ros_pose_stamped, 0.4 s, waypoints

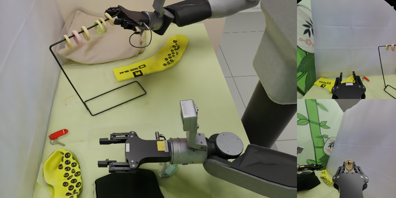R 451 -140 285, 59 66 46, 64 -73 23, 30. L 474 190 162, 100 0 9, 0 -100 0, 44. Camera 394 460 635, -3 -66 -75, -100 7 -1
right_pose: {position: {x: 0.4506, y: -0.1395, z: 0.2851}, orientation: {x: -0.440, y: -0.273, z: -0.820, w: 0.244}}
right_gripper: {position: 0.0302}
left_pose: {position: {x: 0.4742, y: 0.1902, z: 0.1621}, orientation: {x: 0.676, y: -0.001, z: 0.737, w: 0.001}}
left_gripper: {position: 0.0441}

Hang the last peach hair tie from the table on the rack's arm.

right_pose: {position: {x: 0.4509, y: -0.1390, z: 0.2845}, orientation: {x: -0.441, y: -0.272, z: -0.819, w: 0.245}}
right_gripper: {position: 0.0636}
left_gripper: {position: 0.0446}
